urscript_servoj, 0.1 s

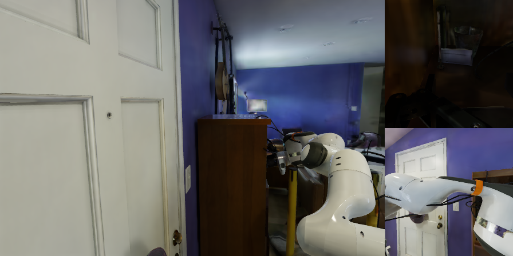R joints -93 53 28 -64 56 99 70, 656 421 -296, -32 92 -21, 94 33 0, 88. Camera -619 115 106, 87 47 -13, 47 -88 -3
servoj([-1.6160, 0.9248, 0.4842, -1.1130, 0.9845, 1.7254, 1.2237])
rq_move(0)

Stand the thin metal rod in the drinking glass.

servoj([-1.5982, 0.9822, 0.4790, -1.0412, 0.9734, 1.7173, 1.2334])
